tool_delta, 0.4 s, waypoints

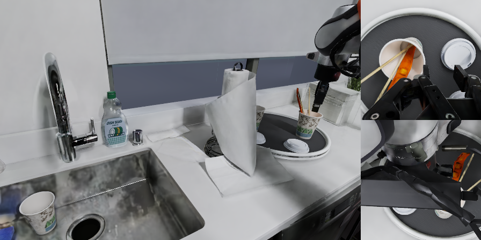R 538 253 724, 6 99 10, -55 11 -82, 38. Camera 437, 1 41 91, 100 -3 0

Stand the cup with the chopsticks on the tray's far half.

R495479506501499498499
